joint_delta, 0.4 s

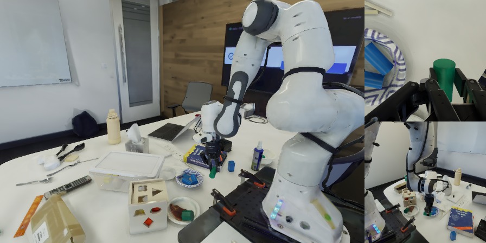R joints -33 30 11 -145 -48 163 -88, 365 -106 116, -13 -7 -99, -92 -37 15, 28. Camera -99 561 659, 68 -64 -34, -67 -74 3

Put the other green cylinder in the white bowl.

R407518510547549493406472
